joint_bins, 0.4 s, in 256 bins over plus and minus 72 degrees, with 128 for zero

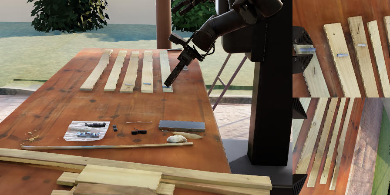R joints 26 -21 -75 -154 1 74 94, 268 -453 255, 75 29 -60, 37 -93 1, 108. L joints 98 71 58 -150 82 24 34, 279 269 35, 53 -14 -84, -26 -97 0, 19. Camera 254 2121 516, 6 -96 -29, -100 -7 1

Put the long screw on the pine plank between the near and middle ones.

128 128 128 128 128 128 128 255 126 110 155 134 130 153 98 47
